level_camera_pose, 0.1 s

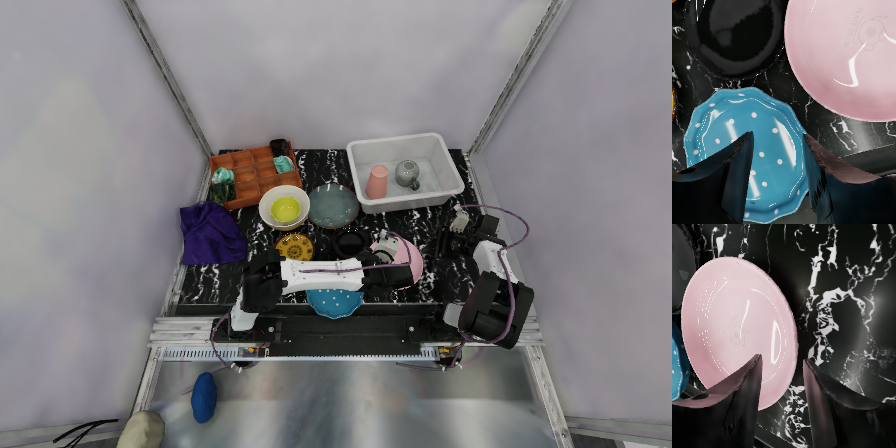R 314 889 421, -49 70 53, 86 49 14, 33. L 88 854 336, 5 74 67, 91 24 -33, 38. Camera 971, 0 86 51, 100 0 0
R578722355451570553586549514033 L522713334505574567591524467038

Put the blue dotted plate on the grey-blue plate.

L525720324496567574589536472038
